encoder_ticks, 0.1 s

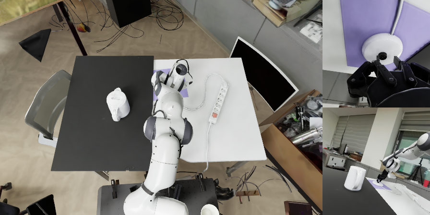R joints -15 68 7 -61 16 150 -45, 843 -127 48, 40 16 -90, -32 95 2, 48. Camera -34 -22 1359, 45 -3 -89, -6 -100 0
1879,2822,2125,1350,2230,3750,1536,48

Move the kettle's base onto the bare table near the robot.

1886,2870,2116,1419,2223,3738,1546,48
